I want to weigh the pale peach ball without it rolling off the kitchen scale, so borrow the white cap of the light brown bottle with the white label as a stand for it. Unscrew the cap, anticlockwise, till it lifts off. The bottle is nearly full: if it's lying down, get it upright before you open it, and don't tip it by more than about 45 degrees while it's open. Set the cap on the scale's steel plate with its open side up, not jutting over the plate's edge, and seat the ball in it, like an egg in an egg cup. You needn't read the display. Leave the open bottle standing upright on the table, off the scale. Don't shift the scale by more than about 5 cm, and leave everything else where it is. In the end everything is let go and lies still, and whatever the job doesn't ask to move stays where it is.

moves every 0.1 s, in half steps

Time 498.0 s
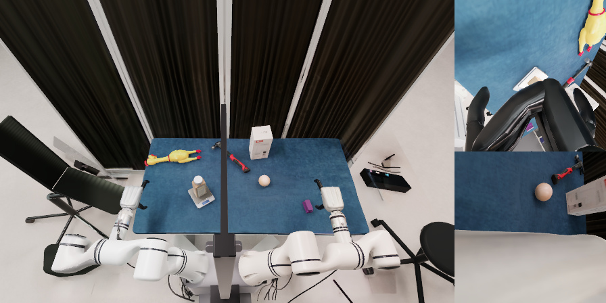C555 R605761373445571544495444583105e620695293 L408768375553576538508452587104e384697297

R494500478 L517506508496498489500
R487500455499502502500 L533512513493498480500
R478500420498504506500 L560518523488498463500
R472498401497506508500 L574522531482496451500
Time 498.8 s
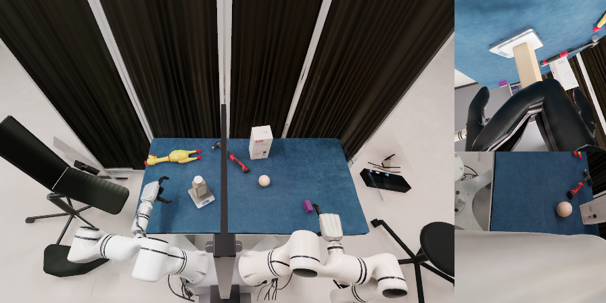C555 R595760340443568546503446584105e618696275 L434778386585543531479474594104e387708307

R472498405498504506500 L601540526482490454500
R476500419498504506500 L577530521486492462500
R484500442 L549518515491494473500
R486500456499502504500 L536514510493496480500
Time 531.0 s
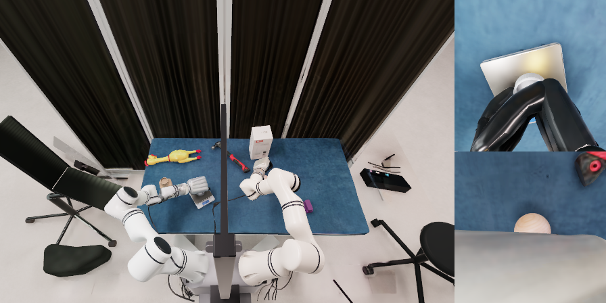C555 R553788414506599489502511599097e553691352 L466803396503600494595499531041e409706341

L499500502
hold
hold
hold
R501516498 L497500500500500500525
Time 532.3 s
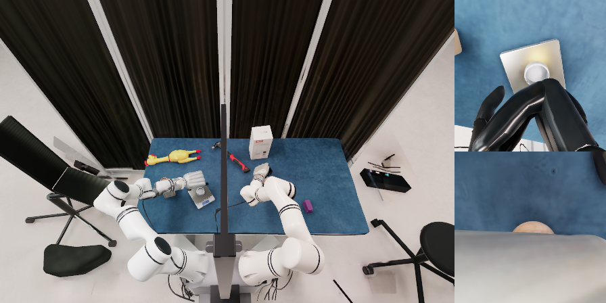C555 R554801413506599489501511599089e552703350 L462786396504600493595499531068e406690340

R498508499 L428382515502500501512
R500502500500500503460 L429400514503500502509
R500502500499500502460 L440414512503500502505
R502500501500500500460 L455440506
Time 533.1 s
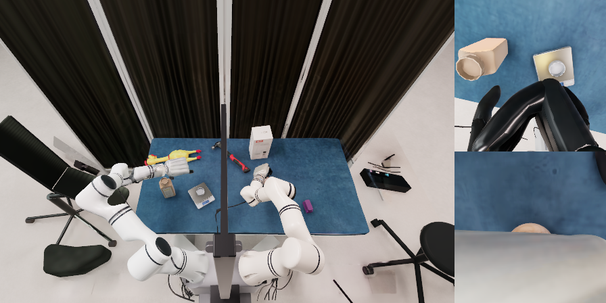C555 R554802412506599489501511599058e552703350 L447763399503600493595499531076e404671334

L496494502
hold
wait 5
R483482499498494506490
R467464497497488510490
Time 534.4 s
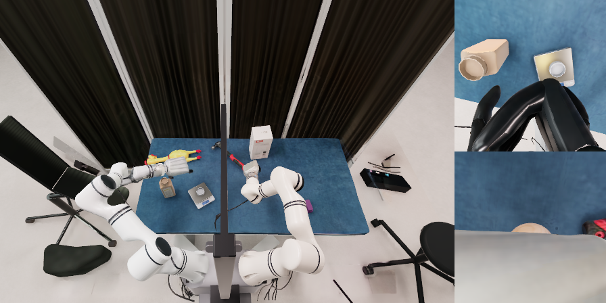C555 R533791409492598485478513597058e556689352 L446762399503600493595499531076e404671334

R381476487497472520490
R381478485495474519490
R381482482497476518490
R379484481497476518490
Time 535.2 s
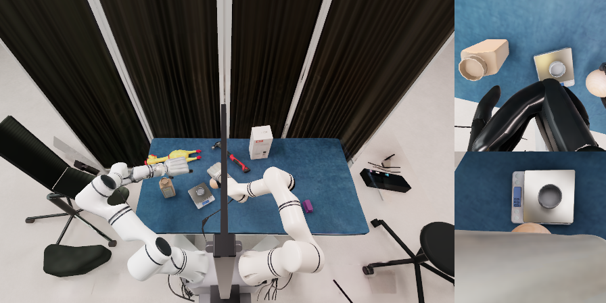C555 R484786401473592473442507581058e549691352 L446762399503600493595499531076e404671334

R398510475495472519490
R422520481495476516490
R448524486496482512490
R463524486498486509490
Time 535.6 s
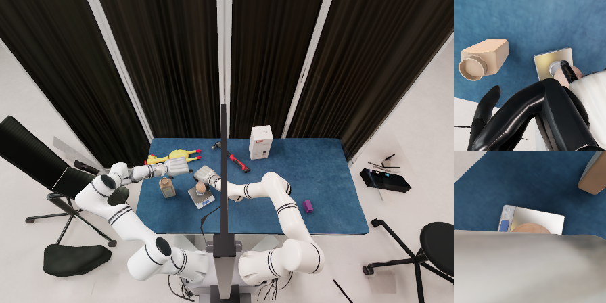C555 R470789398468589467431502572058e547698350 L446762399503600493595499531076e404671334

R478518493498492506490
R488512496499496504490
R497504500
hold
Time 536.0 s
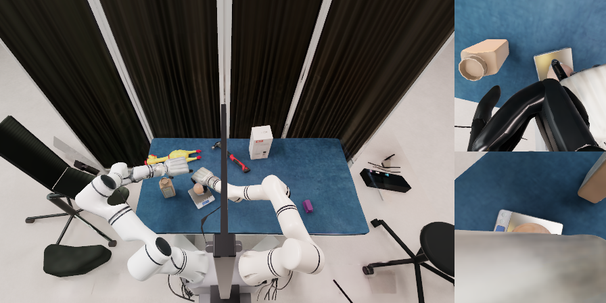C555 R467791397467588465428500569058e548703349 L446762399503600493595499531076e404671334

hold
hold
R503506502
R505512504
R503512502
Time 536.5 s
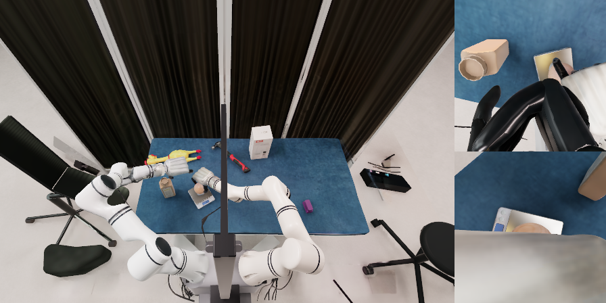C555 R467792397467588465428500569058e548705349 L446762399503600493595499531076e404671334

R500512500
R500512500
R501512498
R501512498
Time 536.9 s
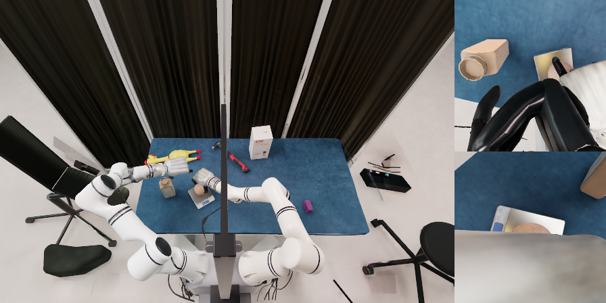C555 R467794397467588465428500569058e548707348 L446762399503600493595499531076e404671334

R500514500
R500500500
R500500500500500500490
R500500500
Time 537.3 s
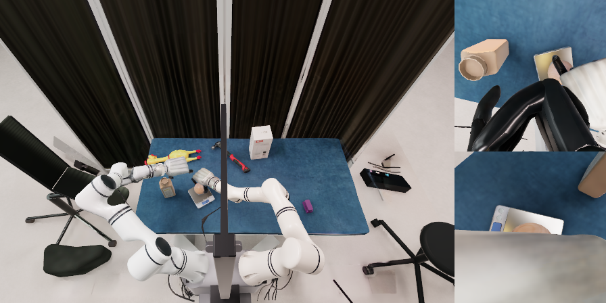C555 R467794398466588466428499570058e548708348 L446762399503600493595499531076e404671334

hold
hold
hold
R500500500500500500531
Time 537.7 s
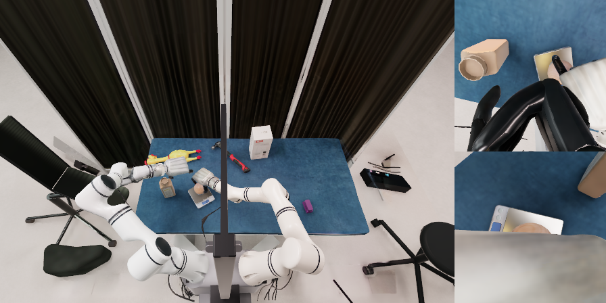C555 R467794398466588466428499569058e548708348 L446762399503600493595499531076e404671334

R500500500500500500531
R500500500500500500525
R500500500500500500507
hold
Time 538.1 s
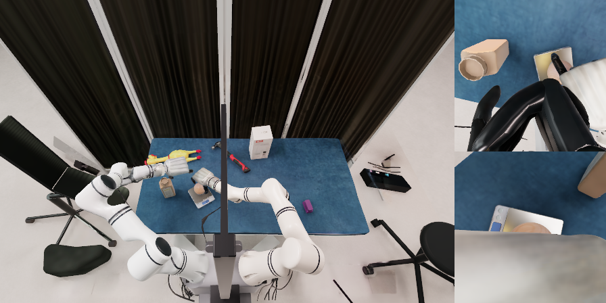C555 R467794398466588466428499569075e548707348 L446762399503600493595499531076e404671334

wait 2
R503488502500500500506
R506476505500500500506
R525448517501500498510
R541430522501500498508
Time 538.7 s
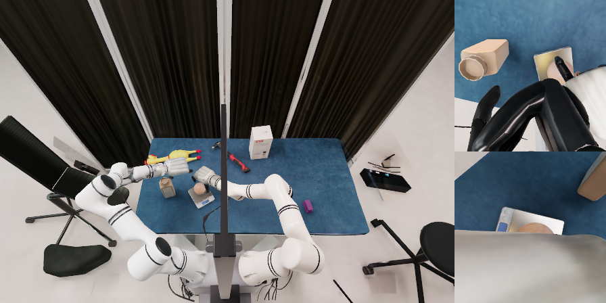C555 R470788398466587464428500569082e551701350 L446762399503600493595499531076e404671334

R557428524503502500508
R563438516503502500506
R557458508500502500505
R546468510
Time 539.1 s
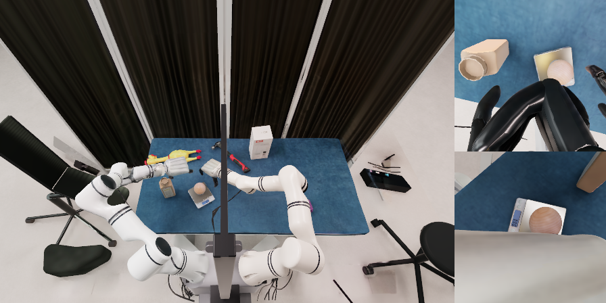C555 R479778401466587466428499570086e561691352 L446762399503600493595499531076e404671334

R528482503
R516488502
R507496500
hold
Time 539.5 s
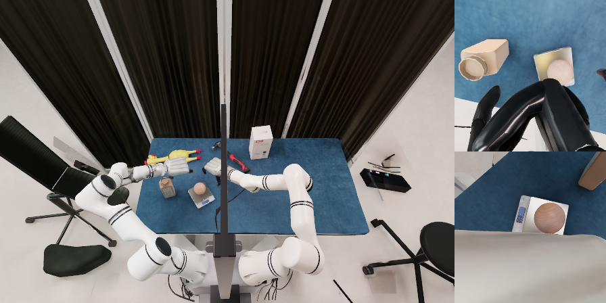C555 R483775401465587465429499570087e565689352 L446762399503600493595499531076e404671334

hold
hold
hold
hold
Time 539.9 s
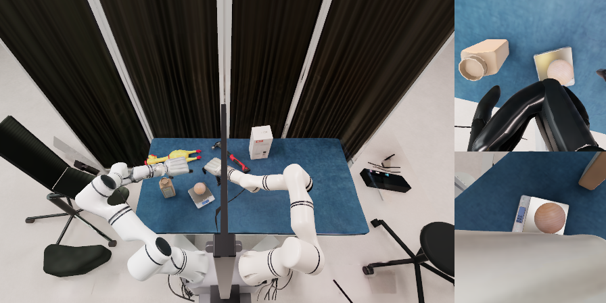C555 R483775401466587465428499570087e565689352 L446762399503600493595499531076e404671334

hold
hold
hold
hold
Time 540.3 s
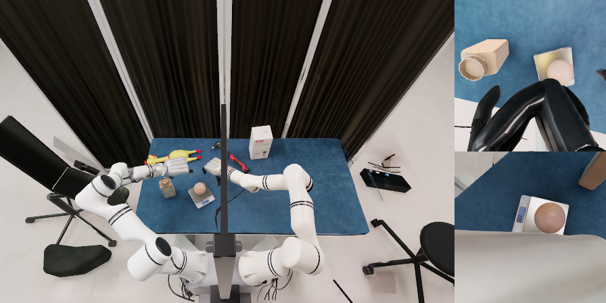C555 R483775401466587465428499570087e565689352 L446762399503600493595499531076e404671334

hold
hold
hold
hold
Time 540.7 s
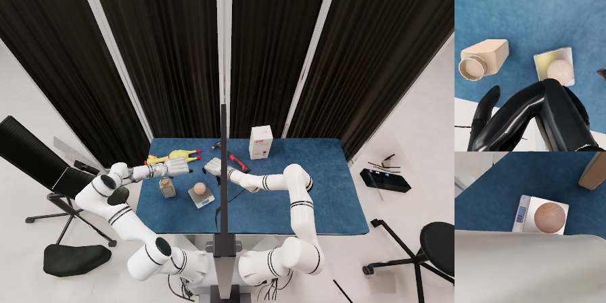C555 R483775401466587465428499570087e565689352 L446762399503600493595499531076e404671334

done
